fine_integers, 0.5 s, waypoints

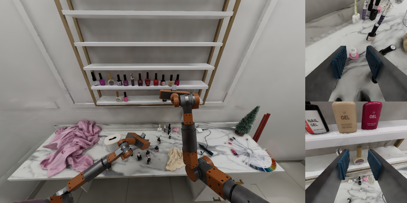R 654 -145 494, 92 -16 -35, -17 -99 0, 34. L 562 50 109, 57 -41 -71, -58 -81 0, 34. Base. Camera 56 0 811, 84 -1 -55, -1 -100 0
65388,-14503,49398,24911,-2198,17386,3368,56197,5041,10900,25802,-8279,10633,3420,0,0,0

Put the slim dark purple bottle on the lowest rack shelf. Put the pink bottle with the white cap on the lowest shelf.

65387,-14509,49391,24916,-2192,17383,3420,55820,5567,13897,25749,-8295,10769,3410,-2,-1,3
